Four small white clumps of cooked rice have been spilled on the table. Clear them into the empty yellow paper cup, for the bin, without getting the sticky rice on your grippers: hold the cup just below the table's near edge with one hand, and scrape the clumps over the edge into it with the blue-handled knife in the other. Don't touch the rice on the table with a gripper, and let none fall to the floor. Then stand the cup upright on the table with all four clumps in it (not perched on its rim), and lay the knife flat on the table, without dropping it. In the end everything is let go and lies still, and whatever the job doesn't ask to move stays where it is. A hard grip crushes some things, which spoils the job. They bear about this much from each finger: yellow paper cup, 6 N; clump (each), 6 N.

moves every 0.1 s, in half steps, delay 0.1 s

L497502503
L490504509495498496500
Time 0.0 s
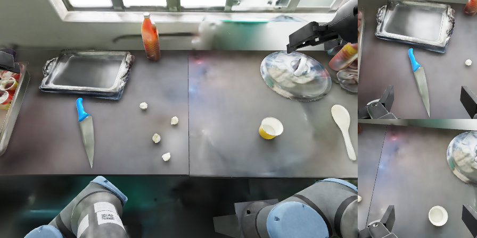C561 R576578344496587549600500508088 L394577327494586551599501511088

L479510520489496489500
L470518531483494484500
L461528543478494480500
L454540555471492480500
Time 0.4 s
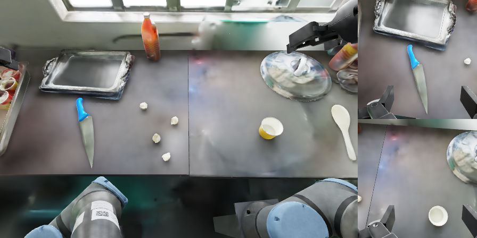C561 R576578344496587549600500508088 L389580331500590543599494514088

L448554565468490478500
L446570575464490477500
L447584582460490477500
L451600588455490478500
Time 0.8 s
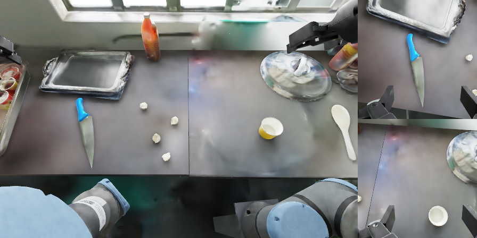C561 R576578344496587549600500508088 L380592344511597522596484522088

L456618592451490482500
L463634593450492484500
L472648590449494488500
L483658584450494491500
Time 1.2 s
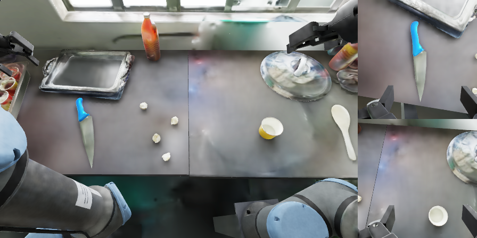C561 R576578344496587549600500508088 L373615361521597493593483533088

L492662574451494493500
L500664565454496497500
L506660554458498498500
L512648544461500500500
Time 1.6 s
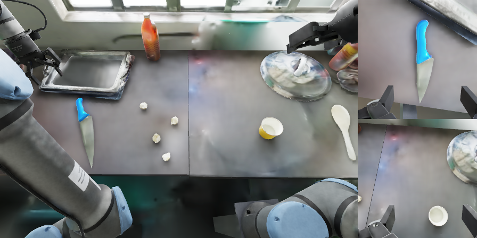C561 R576578344496587549600500508088 L372644373524591465591491539088

L515632532468502500500
L516610524473502502500
L514584514480502503500
L508552507487500501500
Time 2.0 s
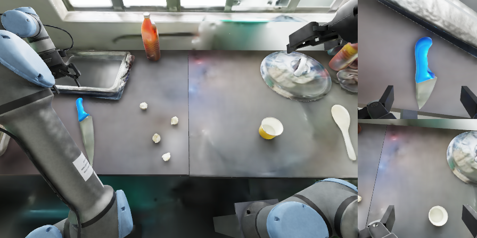C561 R576578344496587549600500508088 L375666378523583449592499539088

L504524501
L502506501
hold
hold
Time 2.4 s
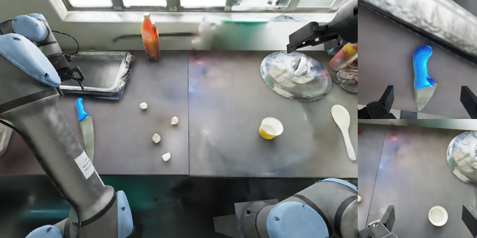C561 R576578344496587549600500508088 L375667378523582447592500539088

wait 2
R500502500
R499512504497504501500
R495526507496508500500
R492542510491514501500
R488554513489518500500
R488566514487522499500
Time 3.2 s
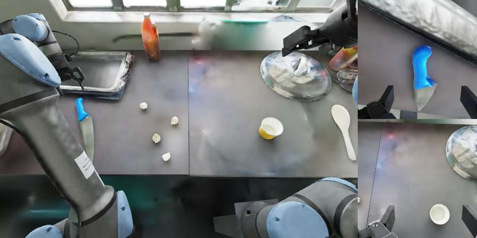C561 R575585345500589545600500499088 L375667378523582447592500540088

R486578514486524497500
R487588512486528497500
R485596511487532495500
R486602507488536493500
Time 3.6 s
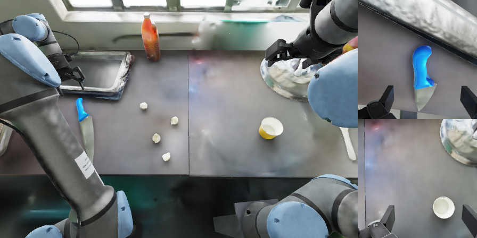C561 R573599347508592537599498484088 L375667378523582447592500540088

R485606505489536491500
R489610500489538489500
R491612496491540485500
R492610493494542483500
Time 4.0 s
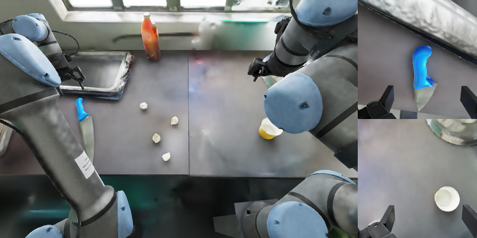C561 R570618347522594527592490461088 L375667378523582447592500540088

R496608488499540482500
R500606485502538479500
R506604481506538479500
R508598480510536476500
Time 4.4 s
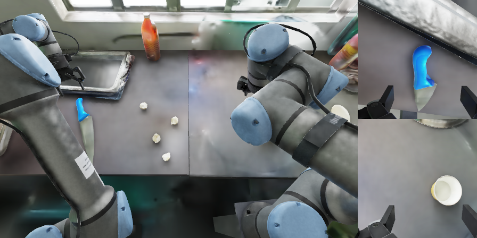C561 R570638345540590520577479440088 L375667378523582447592500540088

R513592477514534476500
R515584478517532474500
R519576475519530475500
R522568477521526476500
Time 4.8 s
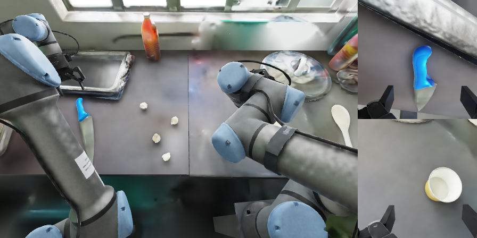C561 R573653341557580518559476423088 L375667378523582447592500540088

R524562477524522477500
R525554480526518478500
R525546482528514479500
R524538484527512481500
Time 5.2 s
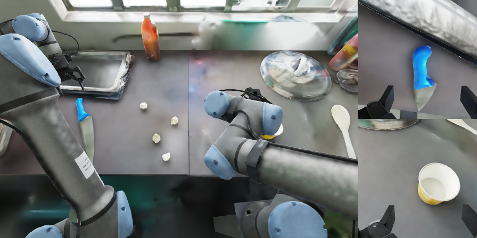C561 R578663337570568522546481413088 L375667378523582447592500540088

R523534486526510483500
R522528487525508486500
R521522491522506487500
R518516492521504491500
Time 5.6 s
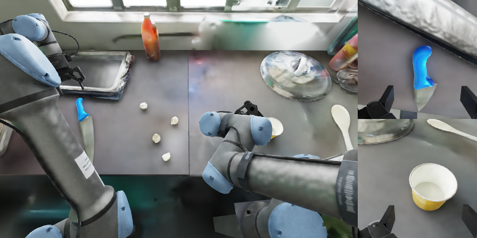C561 R582669335577557528539492408088 L375667378523582447592500540088

R515512495518502492500
R513510494514500493500
R510506497510500496500
R505504498506500496500
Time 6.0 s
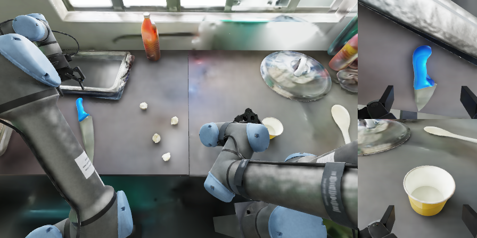C561 R584671334580551532538499408088 L375667378523582447592500540088

hold
hold
hold
hold
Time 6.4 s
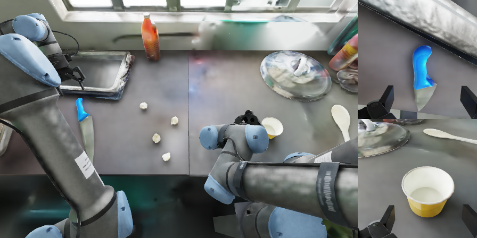C561 R585671334580550533538500408088 L375667378523582447592500540088

hold
R507508503 L502508494500500500476
R513516505 L505516487500500500476
R522522505 L507524481500500500478
R522522505 L507520481502500501493
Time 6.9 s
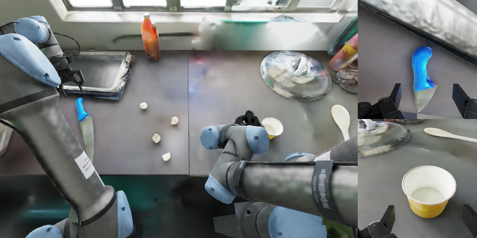C561 R586673334580550533539500408088 L376670377523582447592500540063

R525522503 L507520481
R522522505 L507518483
R516514502 L504510489
R514512503 L504510491
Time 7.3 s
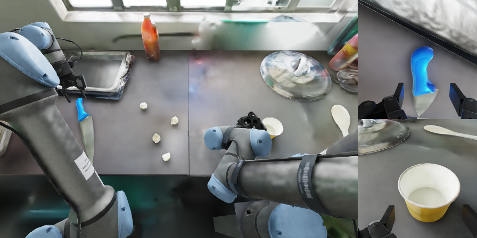C561 R590677335580550533539500408088 L378674374523582447592500539064

R516510504 L504510489
R518512503 L503512488
R518508503 L502510490
R516506504 L501510492
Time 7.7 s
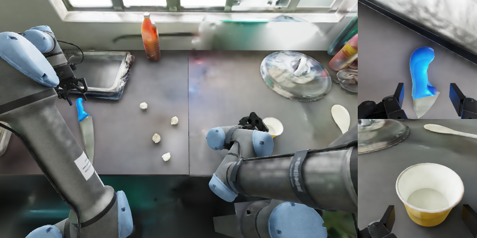C561 R592678336580550533539500408088 L379677372523582447592499540064

R517506505 L504510491
R514506503 L503508493
R514504502 L501506492
R512502503 L500506494
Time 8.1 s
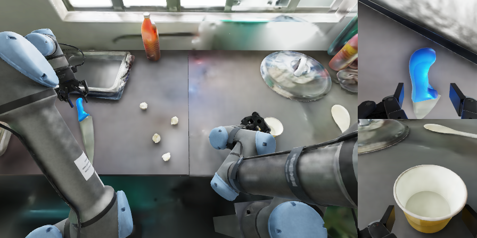C561 R594679337580550533539500408088 L379678371523582447592499540064

R512502503 L500506494
R512504503 L500504496
R510504502 L500504494
R510504502 L500504496
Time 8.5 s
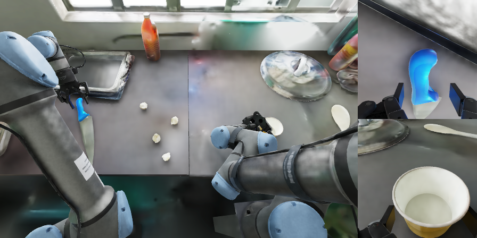C561 R596679338580550533539500408088 L379680370523582447592499540064

R508502501 L501502496
R508502501 L499502497
R506502500 L501502496
R506502500 L500502496
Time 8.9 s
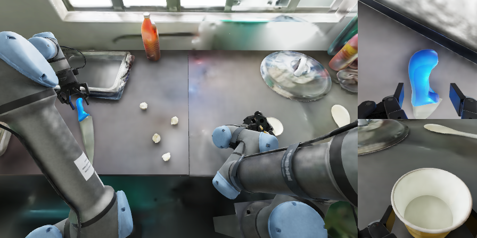C561 R597680338580550533539500408088 L380681369523582447592499540064

R508502501 L500502496
R508502501 L500502496
R508502501
R506502500 L499500497
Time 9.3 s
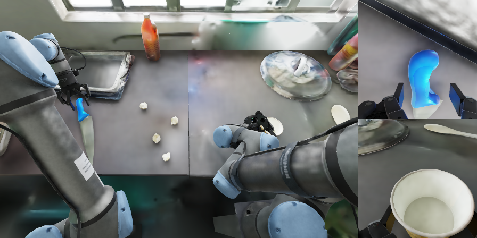C561 R598680338580550533539500408088 L380682368523582447592499540064

R508502501 L499500497
R506502500 L500502496
R508502501 L501502496
R506502500 L499502497
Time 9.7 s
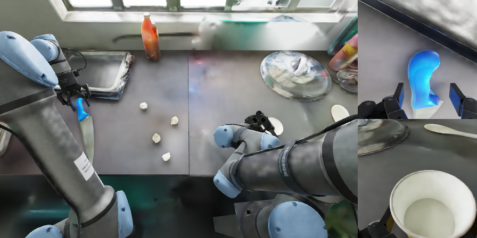C561 R599680339580550533539500408088 L380682368523582447592499540064

R507502499
hold
hold
hold
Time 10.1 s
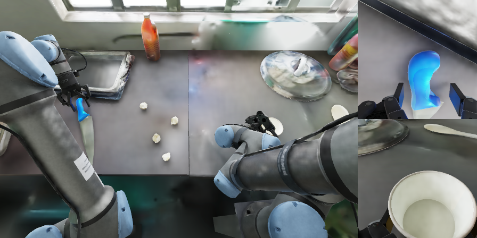C561 R599680339580550533539500408088 L380683368523582447592499540064

hold
R500498500500500500486 L501498498500502500461
R500498500502500501486 L501500498500502500461
R500498500502500501486 L501500498500502500463
L502500501500500500479
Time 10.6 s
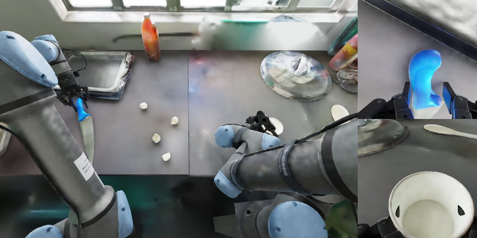C561 R600680339580549533538500408074 L380682367523582447592499539043

L502500501500500500483
L502500501500500500483
R500488500 L500488500496500499483
R500476500 L500476500493500497490
R500468500 L500468500491500496490
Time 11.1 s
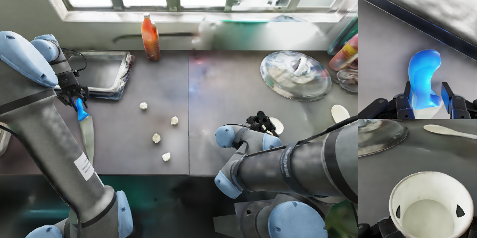C561 R600678339580549533538500408074 L380680368523581446592499539043

R497468501 L501470498489500496490
R497468501 L501470498489500496490
R497466501 L500470500489500496490
R499468502 L500472500491500496490
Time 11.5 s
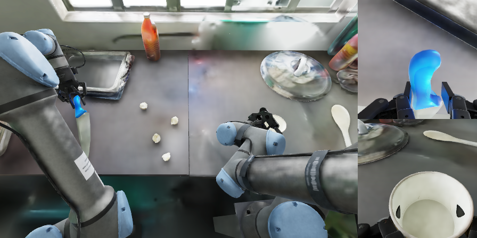C561 R600673339580549534538500408074 L380674367525577441592499539043

R499468502 L500470500491500496490
R499468502 L501470498489500496490
R500466500 L501470498489500496490
R500478500 L500482500493500497490
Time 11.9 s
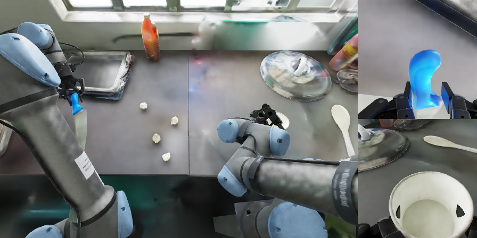C561 R600667339580549534539500408074 L380668367527572436592499539043

R500490500 L500494500
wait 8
R495502502
R478502506498494499500
R453504509497488501500
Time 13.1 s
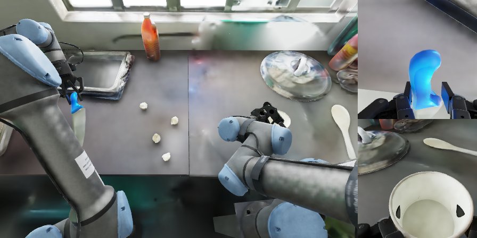C561 R599666339580550534539500408074 L380668367528571435592500539043

R426506513499478502500
R402508512500472500500
R380508510500466500500
R364510501498462499500
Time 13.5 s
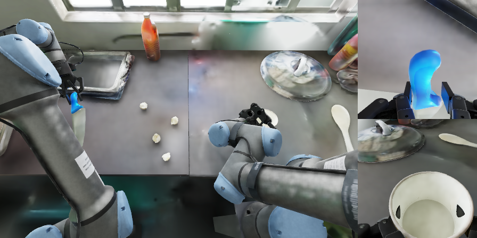C561 R582667341573550546553500415074 L380668367528571435592500539043

R349512491500458500500
R338512480500454500500
R334514463501452498500
R333512448501450498500
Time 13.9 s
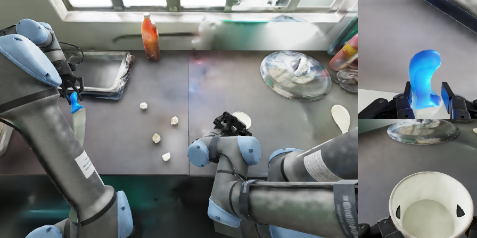C561 R554669338558551564574500433074 L380668367528571435592500539043

R336514432501448498500
R341512419500446500500
R351512405501446498500
R361510394501448498500
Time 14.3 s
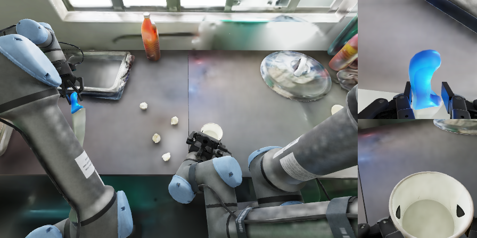C561 R524671325534550580592500461074 L380668367528571435592500539043

R377510388501450498500
R391510385500452500500
R408508385502454501500
R428508391503458499500
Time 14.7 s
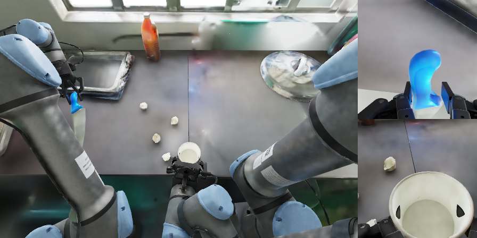C561 R503673304508550586600500490074 L380668367528571435592500539043

R441506401503464499500
R455506413503468499500
R466504428502474501500
R477504445502480501500
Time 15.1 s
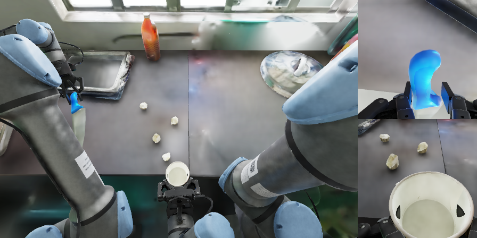C561 R494674287490548587599500511074 L380668367528571435592500539043

R487502467500490500500
R497502486
hold
hold
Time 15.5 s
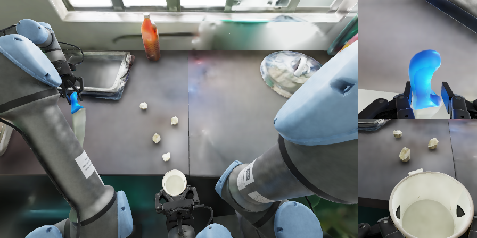C561 R493674283486548586599500515074 L380668367528571435592500539043

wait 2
R496506499
R487520490
R475544481500498500500
R466568473498496499500
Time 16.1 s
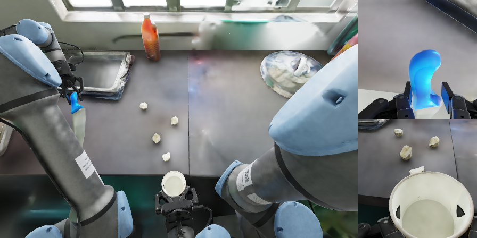C561 R491677282486549586599501516074 L380668367528571435592500539043

R463586474
R464598477
R470600484500498500500
R478596491
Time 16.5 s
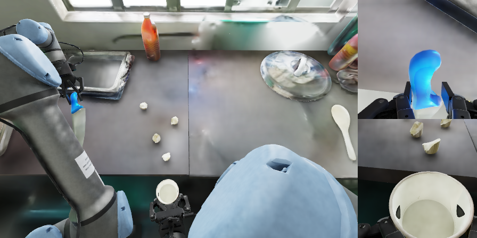C561 R484694277484549586598501518074 L380668367528571435592500539043

R486578498498496499500
R491552501
R497522501
R499506502
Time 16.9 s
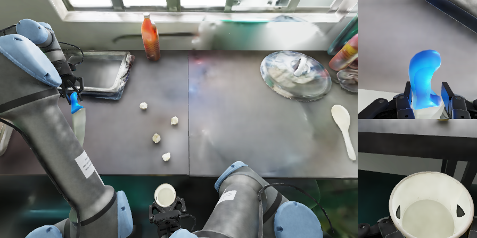C561 R482705277483550585598501519074 L380668367528571435592500539043

hold
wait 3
R491504516
R473506550
R461506586
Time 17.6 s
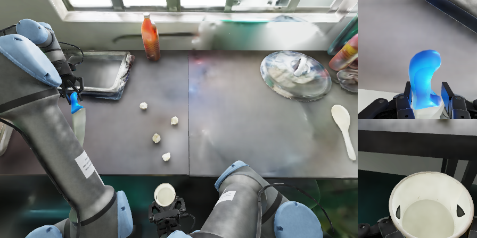C561 R480705280483550585598501519074 L380668367528571435592500539043

R467502586
R484500550
R497500514
hold
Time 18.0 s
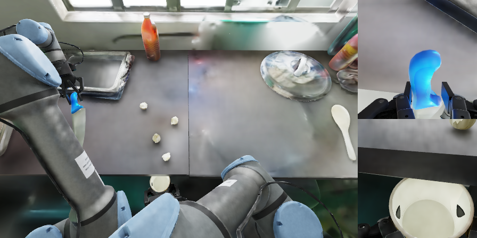C561 R476706290483550585598501519074 L380668367528571435592500539043

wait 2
L499500497
L502498490503494499490
L504496480505488498490
L508492471510482497490
L511490461510476496490
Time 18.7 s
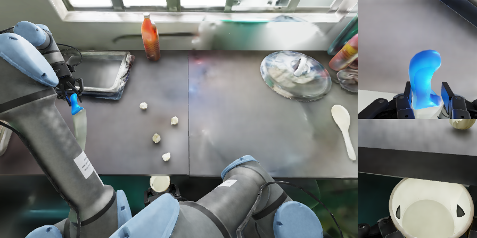C561 R476706290483550585598500519074 L381668363534573440589497546043

L517488453513472494490
L522488444516466493490
L529490438518464492490
L535490434520460493490
